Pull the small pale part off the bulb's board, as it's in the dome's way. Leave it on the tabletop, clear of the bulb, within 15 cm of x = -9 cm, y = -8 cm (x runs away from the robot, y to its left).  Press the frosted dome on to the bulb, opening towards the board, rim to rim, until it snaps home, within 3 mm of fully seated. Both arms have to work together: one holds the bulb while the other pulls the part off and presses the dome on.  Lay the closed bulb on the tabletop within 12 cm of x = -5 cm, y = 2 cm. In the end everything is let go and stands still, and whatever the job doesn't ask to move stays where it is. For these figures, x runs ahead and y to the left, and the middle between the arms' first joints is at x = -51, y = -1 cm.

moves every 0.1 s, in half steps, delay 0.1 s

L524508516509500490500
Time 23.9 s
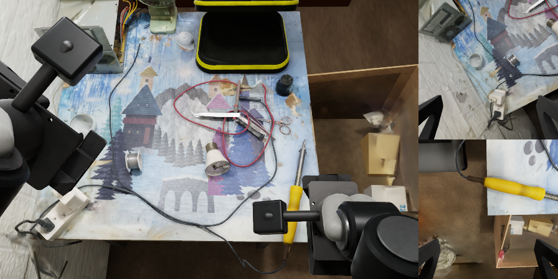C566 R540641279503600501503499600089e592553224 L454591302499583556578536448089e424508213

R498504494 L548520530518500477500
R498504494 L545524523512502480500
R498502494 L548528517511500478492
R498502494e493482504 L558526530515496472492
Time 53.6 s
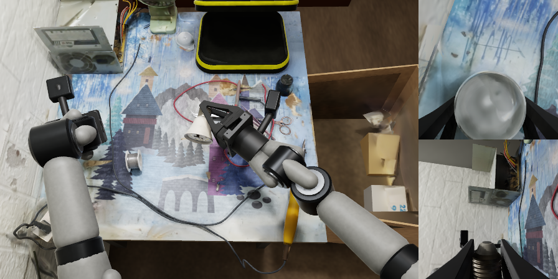C566 R493647339428505569513599507025e570602240 L427672339480584551595504530056e458625238

L507494536511502507490
L504494530509502505490
L505496525505502503490
L503498519e512488514
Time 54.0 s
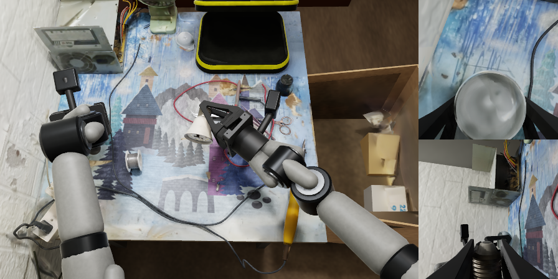C566 R493647339428505569513599507025e570602240 L428672345479580557596506528056e459624240

L501500517e514488514
L504502517
L504504517503502500490
L501502517
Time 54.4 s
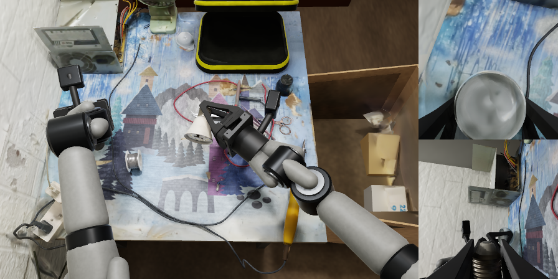C566 R493647339428505569513599507025e570602240 L429673348478579557596507528056e460622243

L500500513
L498498507
L499494506
L498496504
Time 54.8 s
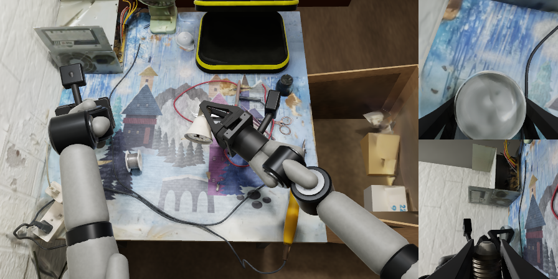C566 R493647339428505569513599507025e570602240 L429673349478579558596507527056e460621244

L500496503
L500498503
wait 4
L500502500498500491490
L500504500494500484490
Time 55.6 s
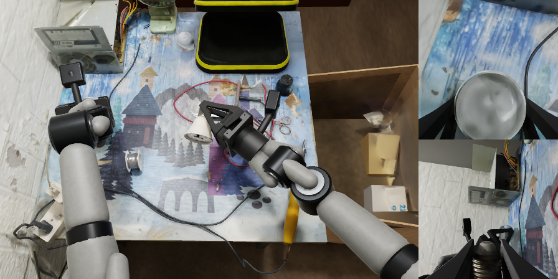C566 R493647339428505569513599507025e570602240 L428673350479578558596506527056e460620244

L503502500493500480490
L507502502492500481490
L502506499495500488490
L500506500
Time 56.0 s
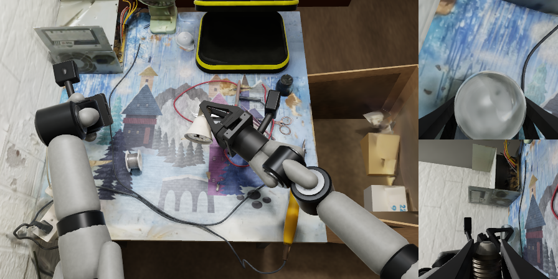C566 R493647339428505569513599507025e570602240 L429674350487583555596496528056e459618247

L502504499
L500506497
L500504497499500498517
L500504497499500498517
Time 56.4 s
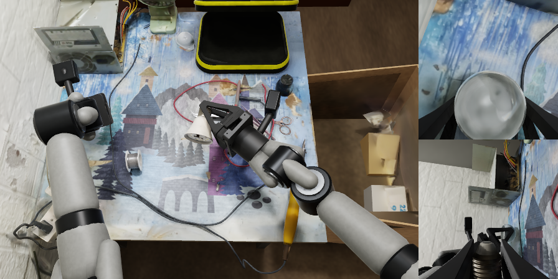C566 R493647339428505569513599507025e570602240 L429674350488583554596495528057e458617248

L500504497499500498516
hold
hold
hold
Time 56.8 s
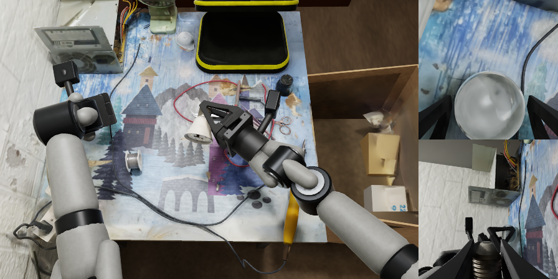C566 R493647339428505569513599507025e570602240 L429675350489583554596495528072e458618247

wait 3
L498500501507500505500
L498498501515498508500
L499502498517498512500
L505506496515498511500
L504500499517498512500
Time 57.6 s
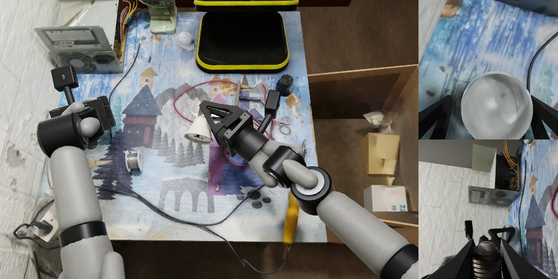C566 R493647339428505569513599507025e570602240 L428675350484578561596497529072e459621243

L501496502517498512500
L502498499509498508500
L503500497
L503492503
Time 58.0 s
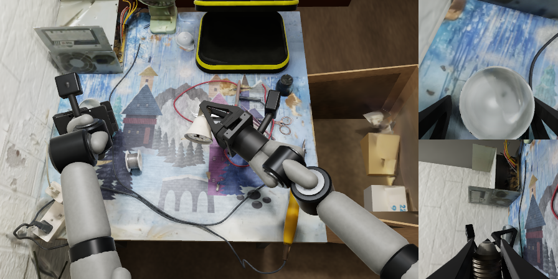C566 R493647339428505569513599507025e570602240 L428676349480572566596500530072e461624239

L504490505
L504490505
L504490505
L503494503
